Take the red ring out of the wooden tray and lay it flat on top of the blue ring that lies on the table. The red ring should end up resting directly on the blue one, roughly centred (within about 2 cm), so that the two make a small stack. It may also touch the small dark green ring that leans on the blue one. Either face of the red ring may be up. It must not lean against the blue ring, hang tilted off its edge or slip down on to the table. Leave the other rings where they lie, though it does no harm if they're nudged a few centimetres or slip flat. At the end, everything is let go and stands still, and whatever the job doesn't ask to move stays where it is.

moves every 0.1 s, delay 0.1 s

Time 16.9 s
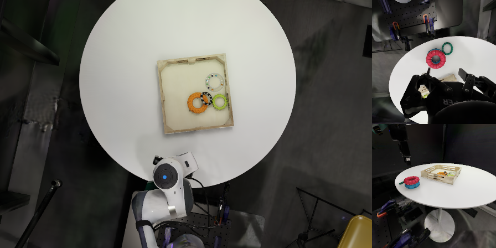C586 R485837230502600502407501537087e502720122

R493497501497499502500
R495499501498499502500
R497501501
R499502501
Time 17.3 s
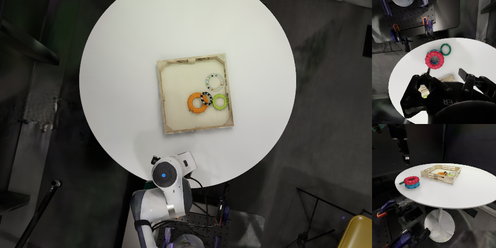C586 R484836230501600500407501537087e502720123

R500503501
R501502501
hold
hold
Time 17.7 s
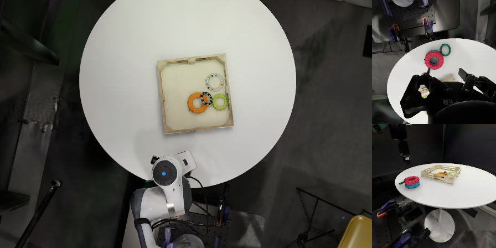C586 R483837230501600499407501536087e502720124

hold
hold
hold
hold
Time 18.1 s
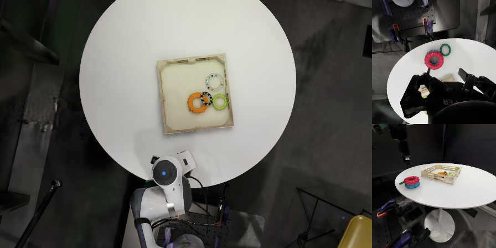C586 R483837230500600499407501536087e502720124

hold
hold
hold
hold
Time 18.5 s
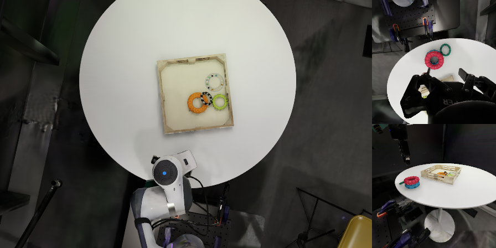C586 R483837230500600499407501536087e502720124

hold
hold
hold
hold
